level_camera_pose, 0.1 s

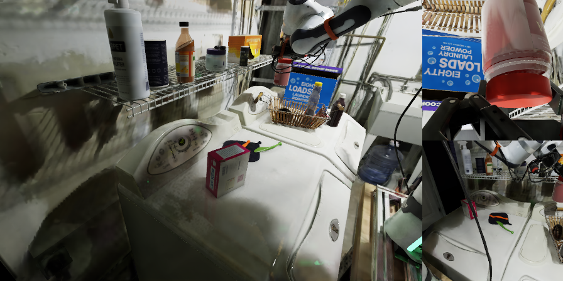R 383 165 1103, 23 74 64, -94 0 33, 65. Camera 499, 3 51 86, 100 -6 0
R596541526523574564406500533065

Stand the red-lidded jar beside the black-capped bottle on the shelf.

R585524513507571570401500510024
